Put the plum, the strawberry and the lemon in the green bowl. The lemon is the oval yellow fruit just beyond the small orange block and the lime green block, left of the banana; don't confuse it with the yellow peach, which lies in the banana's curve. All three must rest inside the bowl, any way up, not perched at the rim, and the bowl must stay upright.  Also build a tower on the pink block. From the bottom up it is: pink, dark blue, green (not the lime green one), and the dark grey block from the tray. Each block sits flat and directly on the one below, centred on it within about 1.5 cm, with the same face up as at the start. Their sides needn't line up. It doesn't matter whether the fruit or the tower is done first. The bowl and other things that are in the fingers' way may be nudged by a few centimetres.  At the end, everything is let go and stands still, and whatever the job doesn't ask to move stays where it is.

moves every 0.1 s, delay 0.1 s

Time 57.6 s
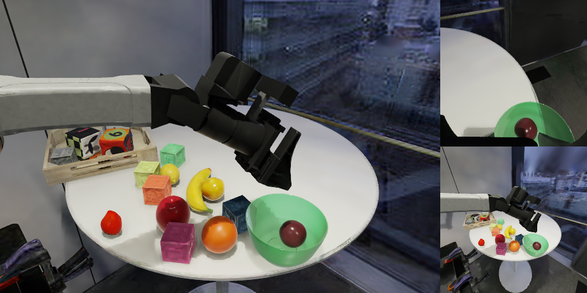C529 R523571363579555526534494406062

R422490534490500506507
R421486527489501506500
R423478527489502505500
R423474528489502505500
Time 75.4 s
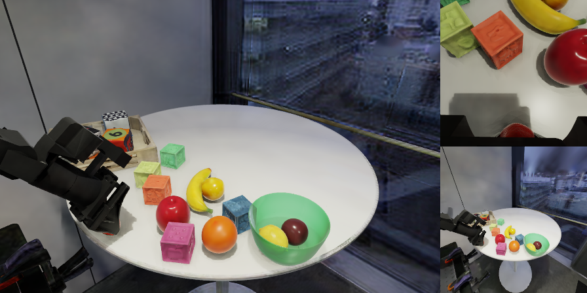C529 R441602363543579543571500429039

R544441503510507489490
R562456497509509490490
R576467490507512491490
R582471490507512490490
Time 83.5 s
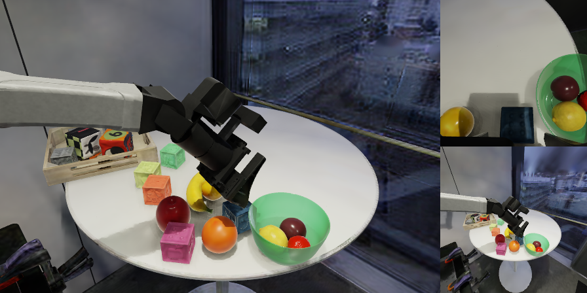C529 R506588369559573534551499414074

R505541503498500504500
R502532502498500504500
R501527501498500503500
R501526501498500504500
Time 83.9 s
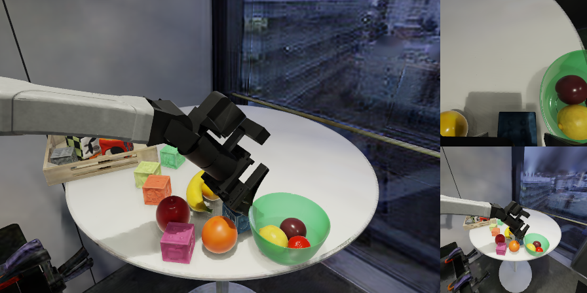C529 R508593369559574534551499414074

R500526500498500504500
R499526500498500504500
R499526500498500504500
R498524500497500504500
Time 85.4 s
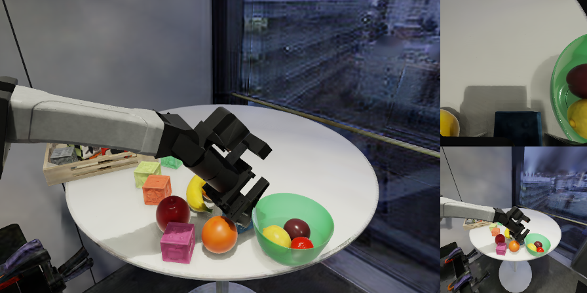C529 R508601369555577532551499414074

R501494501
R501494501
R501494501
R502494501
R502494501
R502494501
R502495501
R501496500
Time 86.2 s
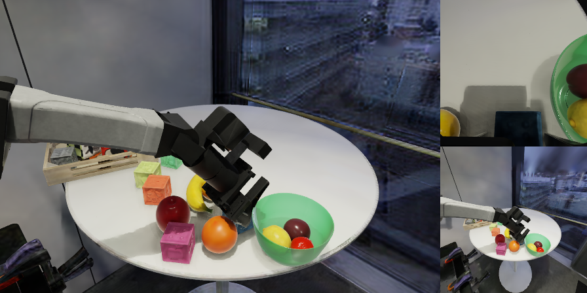C529 R508601369555577532551499414074

R501497500
R500497500
R500497500500500499460
R500498500500500499460
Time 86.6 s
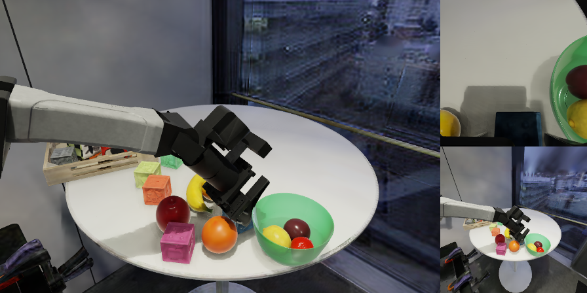C529 R508601370556576533551499414067

R500500500500500500468
R500502500500500500487
R500502500500500500488
R500502500500500500488
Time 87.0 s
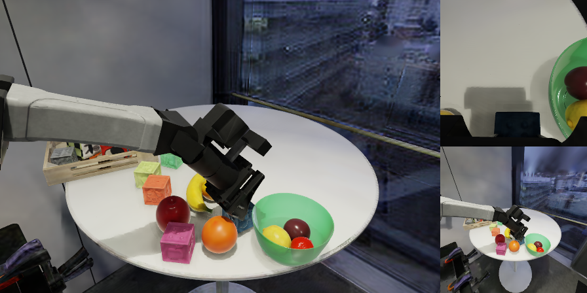C529 R508600370556576533551499414041

R494486496499501502490
R488469493498501504490
R492436494500502499490
R498407498503503492490
R490410491506504489490
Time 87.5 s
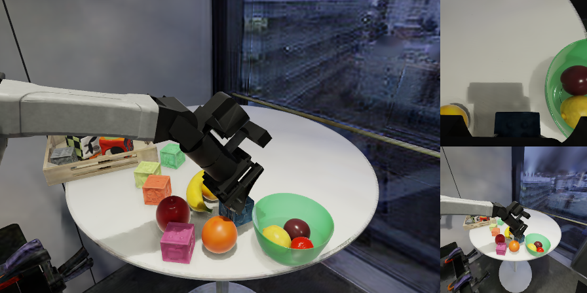C529 R506591369555577532551499414041

R478429483506505489490
R461467471503506496490
R458495467501507500490
R457514464499507502490
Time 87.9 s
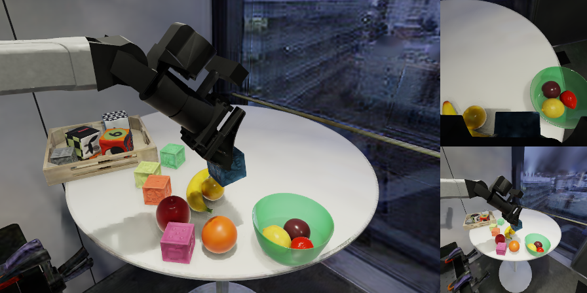C529 R498565364565567536549499413041

R456520462499507502490
R466522469500506501490
R479520477501505499490
R498526487501505498490
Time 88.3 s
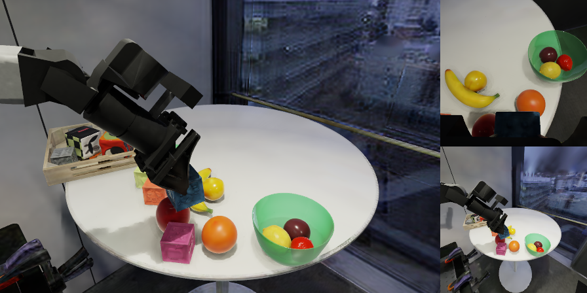C529 R480571354563571532546499411041

R506537493501504499490
R508538495500504501490
R506533495499503502490
R505527495498503504490
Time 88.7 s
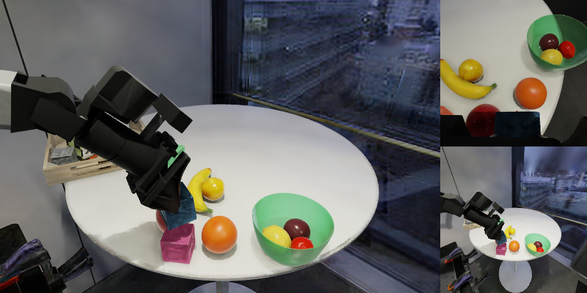C529 R477579352562572531545499411041

R503529494497503506490
R502528493497503507490
R502527493497503506490
R502524493497503506490
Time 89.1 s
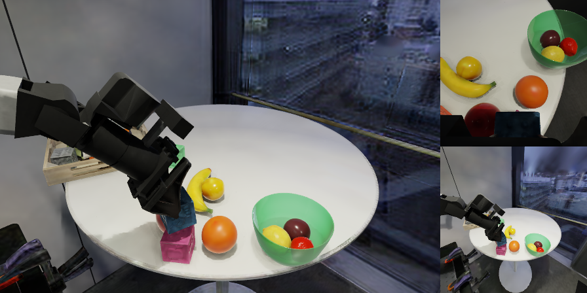C529 R477582352562572531545499411041

R502522493498503505490
R502521494498503505490
R502521494498503505490
R502518495498503504490
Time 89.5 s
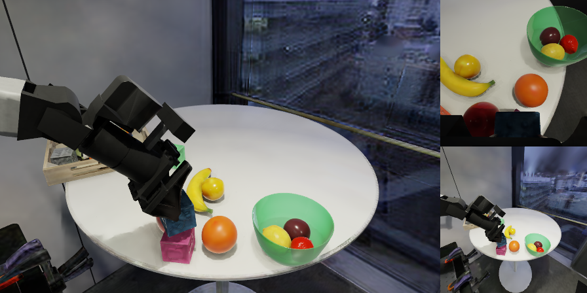C529 R477583351561574530545499411041

R501512496499502502490
R502503499
R501500499
hold
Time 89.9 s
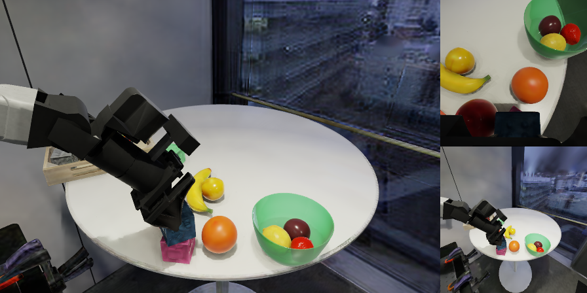C529 R477587350559576528543500410041

hold
R501498499
R501498499
R501498499
R501498499
R501498500
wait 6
R500487500499500500534
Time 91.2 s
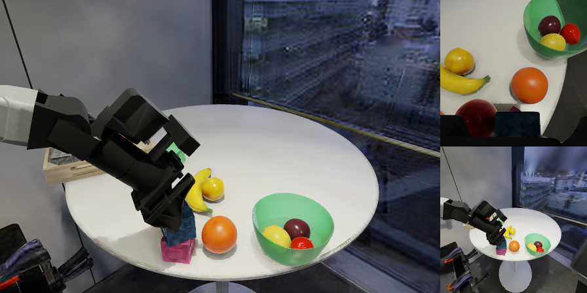C529 R477588350559576528543500410041

R500476500499500500534
R500477500500499500526
R498483501
R493495500500498503500
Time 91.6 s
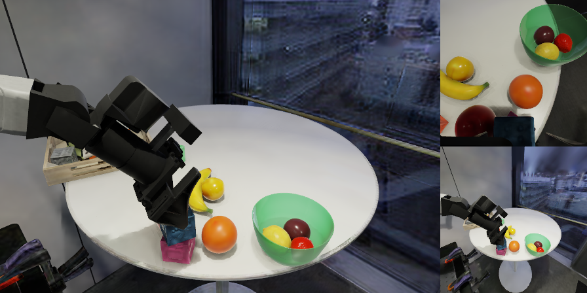C529 R479582350562574527541498409075

R491498501499498504500
R492497502500498503500
R493496503500498502500
R495496503
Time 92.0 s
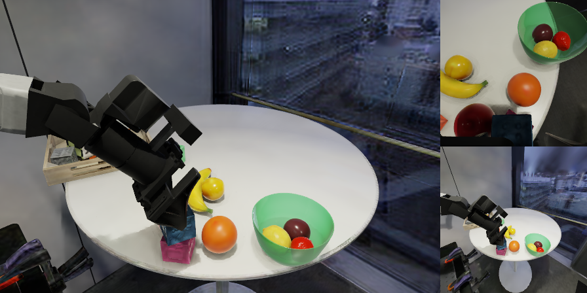C529 R479583349560576526541498409074

R496496504
R491480499
R485465495
R487454504502497497500
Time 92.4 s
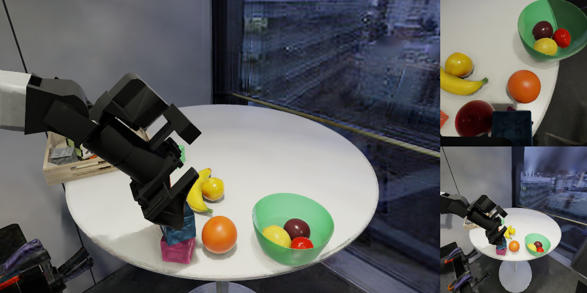C529 R477581348559577525541498409074

R491451515504495494500
R492476542504487496500
R488504564502480500500
R482524580500471502500
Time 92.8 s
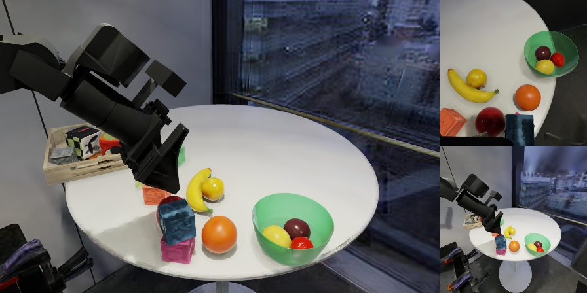C529 R475565354563570532547499411074

R482532588499465502500
R482533587500462501500
R483527586501460500500
R482525584501460500500
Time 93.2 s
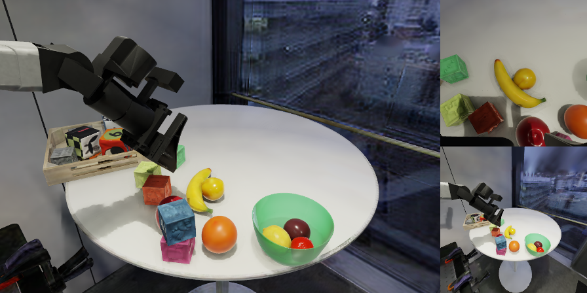C529 R468573379546574550574500432074

R480527582500461500500
R479530577499465500500
R479533571498469501500
R483534555497477502500
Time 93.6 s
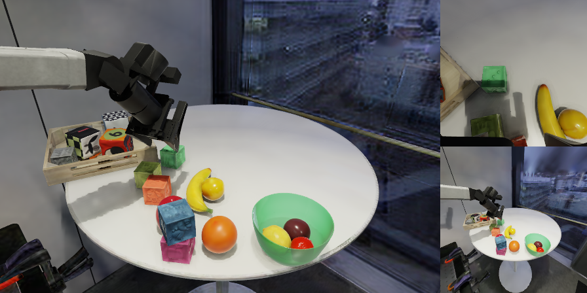C529 R463578405526572564593499464074

R488533542497484502500
R492528521497491502500
R495521510497495502500
R496517504498497502500
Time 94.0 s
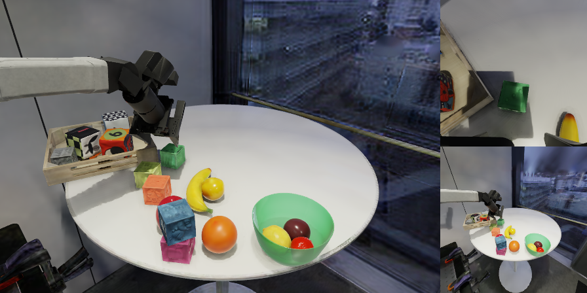C529 R461584418516573567598499479074

R497515504498497502500
R497516504498498502500
R497516504498498502500
R497515503498498502500
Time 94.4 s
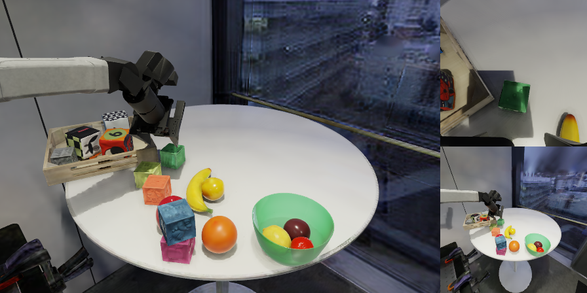C529 R460584418515573566598499480074

R498511503
R498505502
R499500501
R500497501
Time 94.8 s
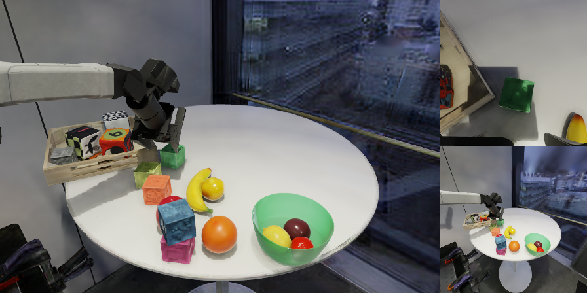C529 R460588418512575565598500481074

R500497500
R500497500
R500497500
R500497500
R500497500
R500497500
R500497500
R501497500
R501497500
R501497500
R501498500
R501498500
R501498500
R501498500
R505502512502507498494
R510507523503513497494
R511514529503517497500
R510523531502518499500
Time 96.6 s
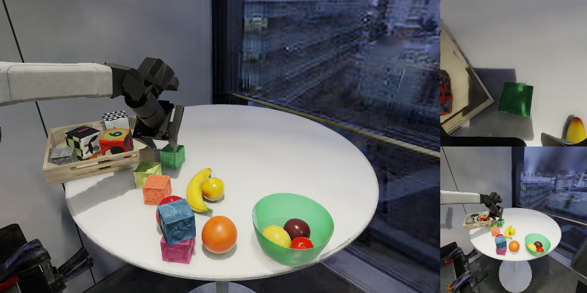C529 R460587422517573566597498477067

R509536524499515502500
R509544518497512504500
R510537512497509503500
R510527511498506502500
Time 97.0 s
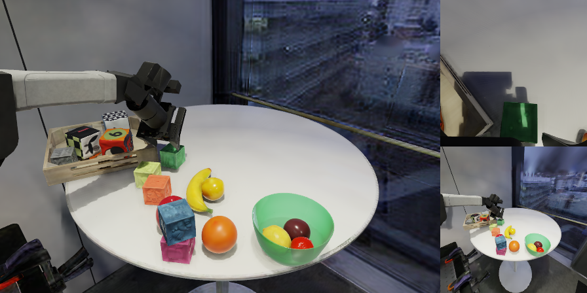C529 R461593430523572565595499468068

R508516508500504501500
R506510506
R503512502
R502513501498502501500
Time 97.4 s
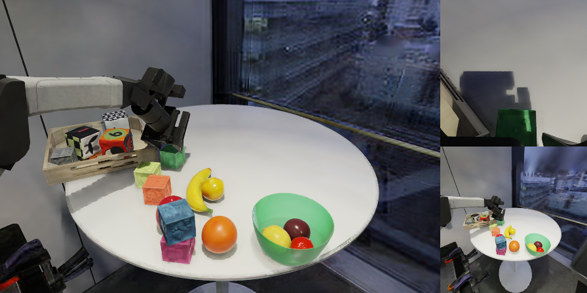C529 R462595432524572565594499466068

R502513501498502501500
R502513501498502501500
R501514500498502502500
R500513499498502502500
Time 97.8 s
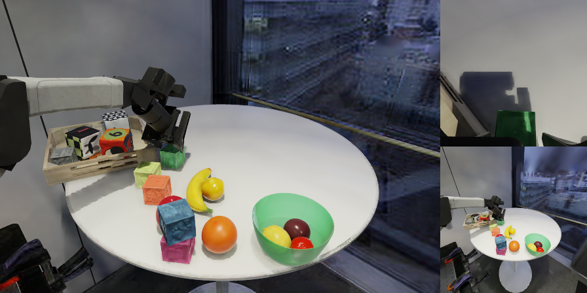C529 R463596432525572565594499465068

R500508500
R500502500
hold
R500498500
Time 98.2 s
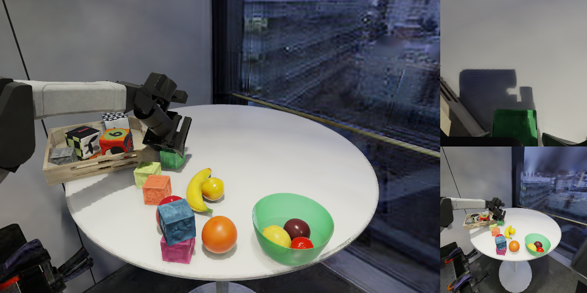C529 R463599432525574563593500463068

R500498500
R500498500
R500498500
R500498500
R500498500
hold
R500498500
R500498500
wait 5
R500499500500500499460
R500499500500500499460
R500499500500499500474
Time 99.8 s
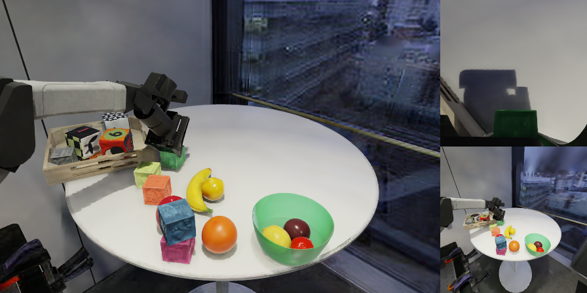C529 R463599432525574563593500463048

R500499499500499500487
R500499499500500500488
R501499499500500500488
R499483495499501500490
R497468491498503501490
R501434488503505497490
R506404489510507493490
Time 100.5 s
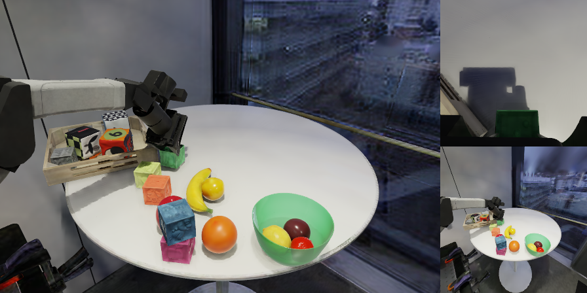C529 R462596431525574562593500463041

R511412470511512493490
R516426452510515494490
R517452430505520498490
R524473419502525500490
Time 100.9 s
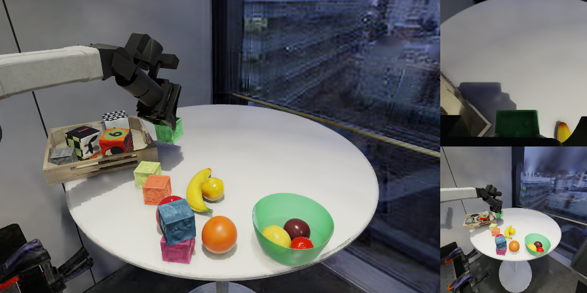C529 R463573423535567566589497455041

R524486415500527502490
R520489415499527503490
R515486416499526503490
R512483415499526503490
